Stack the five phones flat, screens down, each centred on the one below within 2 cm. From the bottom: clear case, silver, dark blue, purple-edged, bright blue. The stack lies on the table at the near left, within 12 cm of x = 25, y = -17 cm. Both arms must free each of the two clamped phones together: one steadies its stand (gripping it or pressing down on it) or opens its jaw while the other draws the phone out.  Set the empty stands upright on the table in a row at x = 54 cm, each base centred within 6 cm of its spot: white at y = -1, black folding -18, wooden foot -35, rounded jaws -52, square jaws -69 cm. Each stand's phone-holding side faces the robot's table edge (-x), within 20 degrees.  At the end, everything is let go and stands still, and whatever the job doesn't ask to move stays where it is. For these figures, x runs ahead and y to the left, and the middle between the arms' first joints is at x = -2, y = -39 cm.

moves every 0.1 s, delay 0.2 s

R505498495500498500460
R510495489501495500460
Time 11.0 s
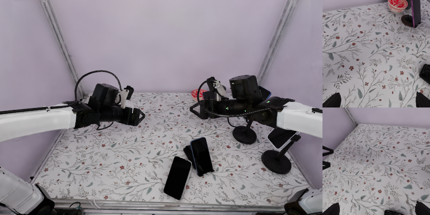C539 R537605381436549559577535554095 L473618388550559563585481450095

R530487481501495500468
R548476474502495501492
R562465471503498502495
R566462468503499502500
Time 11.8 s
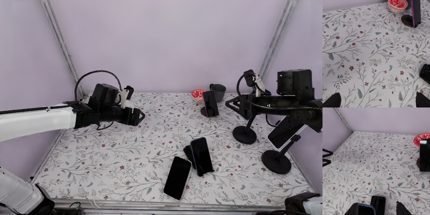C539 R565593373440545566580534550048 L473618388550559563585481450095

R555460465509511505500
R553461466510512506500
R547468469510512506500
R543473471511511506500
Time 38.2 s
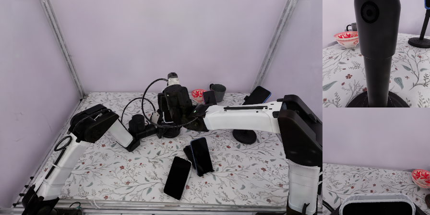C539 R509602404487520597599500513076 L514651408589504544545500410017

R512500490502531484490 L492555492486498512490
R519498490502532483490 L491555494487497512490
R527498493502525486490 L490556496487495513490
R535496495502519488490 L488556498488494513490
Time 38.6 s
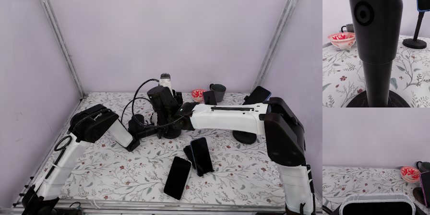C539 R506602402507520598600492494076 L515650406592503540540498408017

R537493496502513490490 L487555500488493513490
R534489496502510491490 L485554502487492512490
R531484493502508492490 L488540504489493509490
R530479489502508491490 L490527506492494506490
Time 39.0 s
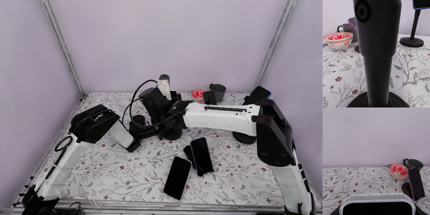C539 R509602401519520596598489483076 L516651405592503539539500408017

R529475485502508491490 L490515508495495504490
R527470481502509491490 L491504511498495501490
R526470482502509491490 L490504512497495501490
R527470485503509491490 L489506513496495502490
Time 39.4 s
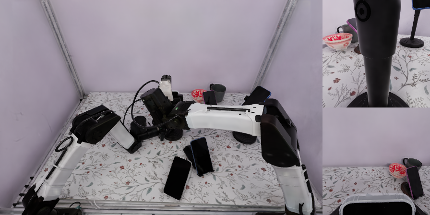C539 R510602400519520596598489483076 L517651404592503539539501408017

R525470488503508490490 L487507514496494502490
R524470489504508490490 L487507515495494502490
R524470489504508490490 L486507515495494502490
R524470489504508490490 L486507515495494502490
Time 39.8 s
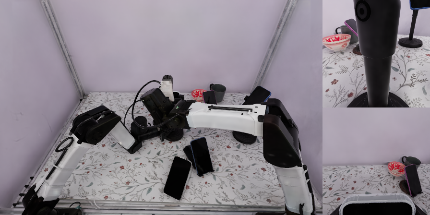C539 R511602399519522596598489483076 L518651403592502539538502408017

R524470489504508490490 L486507515495494502490
R524471490504508491490 L487507515495494502490
R524471491504508491490 L486506515495494501490
R524471492505508491490 L486506515495494501490
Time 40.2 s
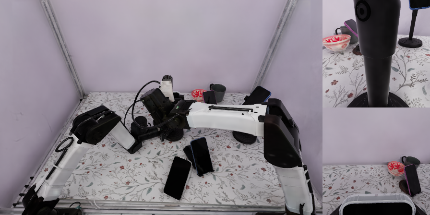C539 R511602398519522596598488483076 L518651403592502538538503408017

R524471492505508492490 L486506515495494501490
R524471492505508492490 L486507515494494501490
R524471492505508492490 L486507516494494501490
R524471492505508492490 L486507516494494501490
R524471492505508492490 L486507516494494501490
R524471492505508492490 L486507515494494501490
R523471492505508492490 L486507515494494501490
R500500500500500500490 L500500500500500500490
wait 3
R502499501501496501490
R502499501501491503490 L499501501499498500490
R504500503501484504490 L498501500498497500490
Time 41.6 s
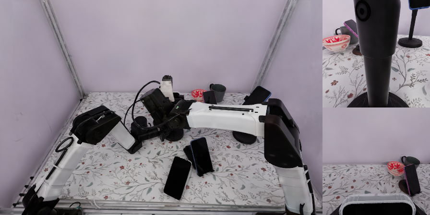C539 R511602398519522596598488483076 L518650403592502538538503408017

R500500504500476506490 L497501501496496500490
R497501507500472507490 L495506500494497501490
R493502508501470507490 L493510499492497502490
R490502508501473506490 L490524498488497505490
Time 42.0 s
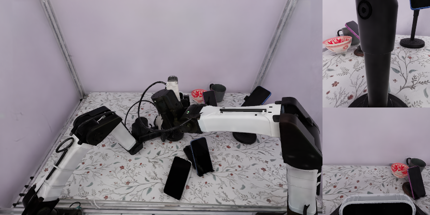C539 R514601397508521598600493494076 L519650403591501541541505409017

R488503508501477506490 L488537496486497508490
R487504507500483505490 L483561491481498514490
R488505507500487505490 L478585486476499520490
R489505506500491505490 L473601481472499524490
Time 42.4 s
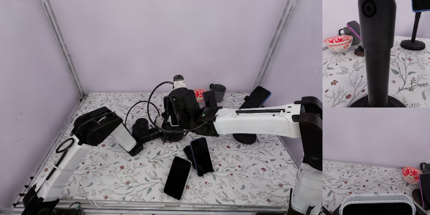C539 R516601397489520597599495512076 L519650402590501543543501410017

R490505505499492506490 L469615476469499527490
R493504503500500503490 L470614477470499527490
R495503500501508500490 L470613477470499527490
R496502498502516496490 L470613477470499527490
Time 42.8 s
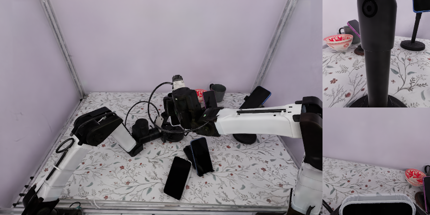C539 R514601397485521597598494517076 L519650402590501543543500410017

R497501495503522493490 L470613477471500527490
R503499495504528492490 L471612477471500527490
R510495495506532492490 L473609477470500527490
R514493495506531491490 L473609478470499527490
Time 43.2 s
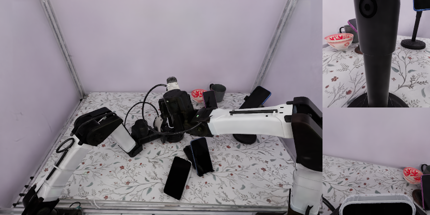C539 R511602396493522597599488510076 L518651401590501543543500410017

R518492495507531489490 L474609480470497527490
R526491497507525490490 L474608481471497527490
R533489498507521491490 L474608482471496527490
R537486498506517491490 L473608482471496527490
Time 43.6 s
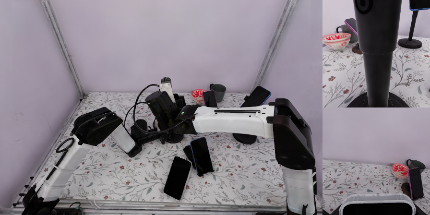C539 R510603396512521597598483492076 L518652400591501541541500409017

R539483497506516492490 L473608482471496527490
R540479492506515492490 L481578491478496521490
R541475488506514492490 L488549499486496514490
R540470484506513492490 L492524505491496508490
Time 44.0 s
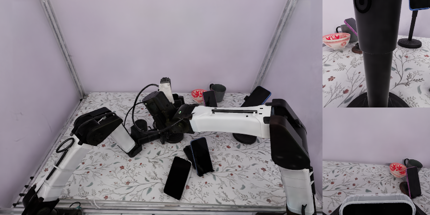C539 R510602396514521597598484489076 L518652400591501541541500409017

R538466480506512491490 L496500510496496502490
R535466483506512491490 L494503510495496502490
R533467486506512490490 L492504511494496502490
R532467489506513490490 L490504513494496502490
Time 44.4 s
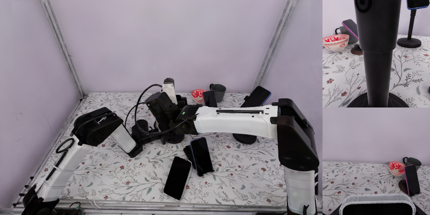C539 R512602394514522597598486489076 L520651399591502540540503409017

R531467490507512491490 L489505514493495501490
R530467490507512490490 L489505514493495501490
R530467490507512490490 L489505514493495501490
R530467490507512490490 L489505514493495501490
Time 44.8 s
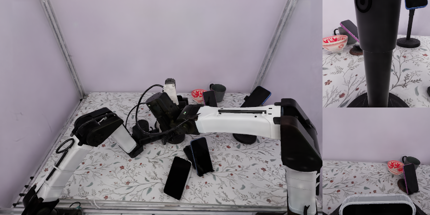C539 R513602393514523596598486489076 L520651399592502540540504408017

R530467491507512490490 L489505514493495501490
R530467491507512490490 L489505514493495501490
R530467490507512490490 L489505514493495501490
R529467490507512490490 L489505514493495501490
R529467490507512490490 L489505514493495501490
R530467491507512490490 L489505514493495501490
R500500500500500500490 L500500500500500500490
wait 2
R501499499 L499502501
R501499502499500499490 L498510501496500502490
R501500505497500499490 L497518501493500504490
R501500509496500499490 L494538497486499508490
R501500511495501500490 L490557494480499513490
R500499507498497502490 L486573489477499516490
R500496503501493504490 L482589484474500520490
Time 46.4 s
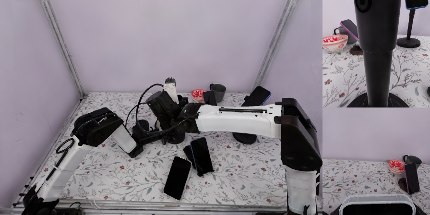C539 R513602394513525596599486491076 L520651399591502540540503409017

R501492494516490505490 L482588484475500520490
R500487487528487505490 L483587484476500520490
R498486487528487506490 L482587484475500520490
R495485489525488505490 L481588486474500520490
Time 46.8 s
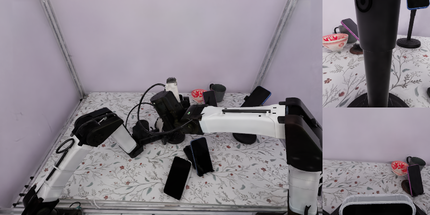C539 R514602393507521598599490495076 L520651399591502541541502409017

R495486494514490506490 L480588486473500520490
R495487497504492506490 L480588486473499520490
R495489502492494506490 L480588487473499520490
R495492505483494506490 L480588487473499520490
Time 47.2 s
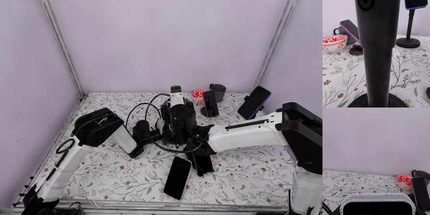C539 R515602390497503600600491503076 L521651398591502540540504409017

R495494506476494506490 L480587487474500520490
R495496505473494507490 L481587487475500520490
R496497502475494508490 L481587486476500521490
R496497500479493509490 L481587486477501521490
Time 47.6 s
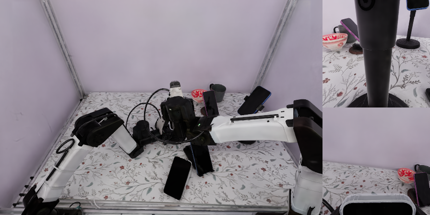C539 R514602393495518598599490506076 L521651398591502541541500409017

R496495497489493510490 L480587486478501522490
R495493495498492511490 L480588486478501522490
R494490492509491512490 L480588486478501522490
R493486490518491514490 L479588486478500522490
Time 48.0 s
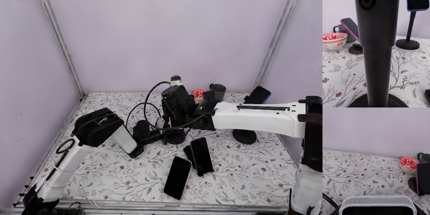C539 R515602393494533594599492509076 L521651398591502541541499409017

R492483489524491514490 L479587487477500521490
R491481490528492513490 L478587488476500521490
R492480492526493513490 L478586489476499520490
R493478494523494513490 L478586489476499520490
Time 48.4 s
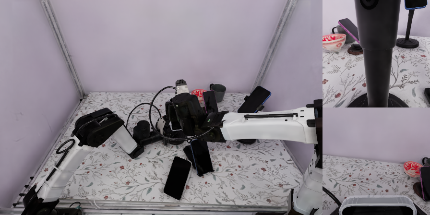C539 R516602390486521597599498515076 L521651398592502540540502408017

R494478498513495512490 L478586489475499520490
R493480501505494511490 L478586490475498520490
R492483504494493509490 L478586490475498520490
R491485505486492508490 L478586490474498520490
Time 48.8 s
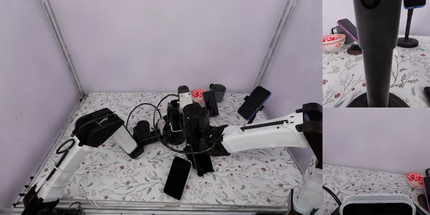C539 R517602388481506598598498519076 L521651398592502539539503408017

R490487506478491506490 L478586490475499520490
R489490505474491505490 L478585489476499520490
R490490502477490506490 L478585489477499521490
R490491500480490508490 L478585489478499521490
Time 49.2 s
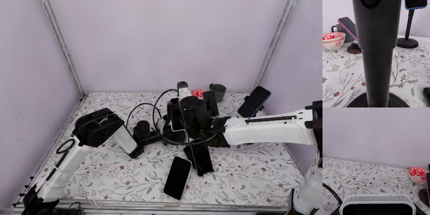C539 R516603390479520596598499522076 L521652398592502540540499408017

R491488496493491512490 L484563494484500516490
R490485493504492514490 L489540500490500511490
R490483491510493514490 L492522503494500507490
R489481492513493514490 L494505505498500503490
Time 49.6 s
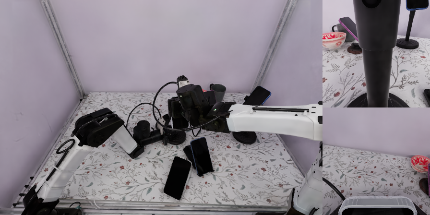C539 R517603391477535591597502524076 L521652398592502540540499408017

R487481495511493512490 L494506506497500503490
R488482497509494510490 L494507506497500503490
R488483498506495509490 L494507506496500503490
R488483498505495508490 L494507505496500503490
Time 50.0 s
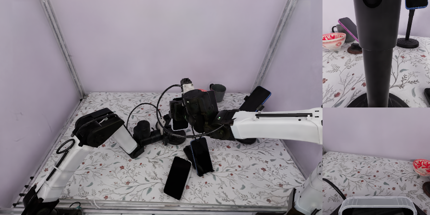C539 R518602390474527593596505526076 L522652398592502540540500408017

R488483498504496508490 L494507505496500503490
R488483498504496508490 L494507505496500503490
R488483498504496508490 L494507505496500503490
R489483498504496508490 L494507505496500503490
R489483499504496508490 L494506505496500502490
R490483499504496508490 L495506505496500502490
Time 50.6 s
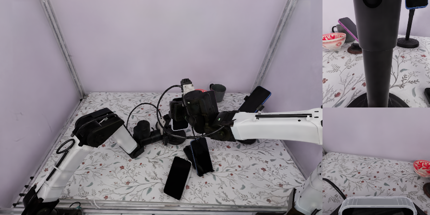C539 R518602390473526593596505527076 L521652398592503540540501408016

R490484499504497508490 L495506505496500502490
R491484499504497508490 L495506505496499502490
R491484499504498508490 L495506505496499502490
R492484499503498507490 L495506504496499502490
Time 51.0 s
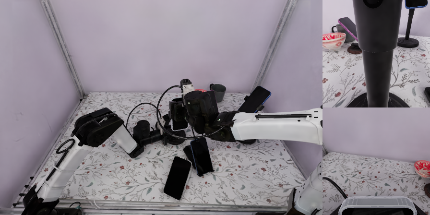C539 R517602390472525593596505528076 L521652398592503540540501408016

R493484500503498507490 L496506504496499502490
R494484500503498506490 L496506504496499502490
R494484499503499506490 L497506503496499502490
R494485499503499506490 L497506503496499502490
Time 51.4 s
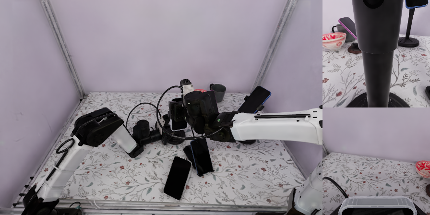C539 R517603390471525592596506528076 L521652398592503539539501408016

R495485499503499506490 L497506503496499502490
R495485499503499506490 L497505503496499502490
R496485500503499506490 L497506503496499502490
R496485499503499506490 L497506503496499502490
R496485500503499505490 L497506503496499502490
R496486500503499505490 L497505503496499502490
R496486500503499505490 L497506503496499502490
R496486500503499505490 L497506503496499502490
R496486500503499505490 L497505503496499502490
R496486500503499505490 L497506503496499502490
R496486500503499505490 L497506503496499502490
R496486500503499505490 L497506503496499502490
R496486500503499505490 L497506503496499502490
R496486500503499505490 L497506503496499502490
R496486500503499505490 L497505503496499502490
R497490504499499502490 L496516501494499504490
R499493507496500499490 L495526499491499506490
R500497511493500496490 L490550493485499511490
R501500514492500494490 L485574488480499517490
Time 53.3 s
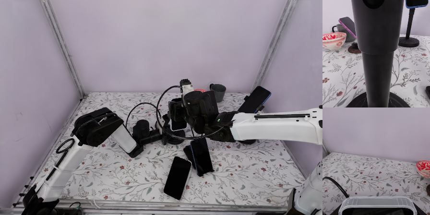C539 R517603390471526592596506529076 L521652399592503539539501408016

R499500512494499496490 L479600477473500523490
R498501508496499498490 L473626467468500530490
R487499500497495502490 L477629461467502531490
R476496493498490506490 L480631456467504532490
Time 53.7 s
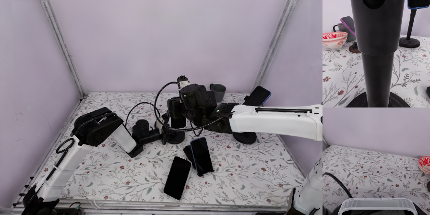C539 R515603391470535589595505531076 L520652399592503540540499408016

R462493485497485510490 L486627453468506531490
R450490477497480514490 L491624449468508531490
R445489474497479515490 L493622448469509530490
R441488471497477517490 L493621450469508530490
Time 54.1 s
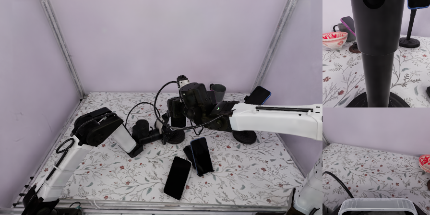C539 R515603391469537588595505531076 L520652399592503540540499408016

R442488471497484514490 L492624449468508531490
R444490472497491512490 L492624449468508531490
R446492472498499509490 L492625448468509532490
R451495473499506507490 L493628448468509533490
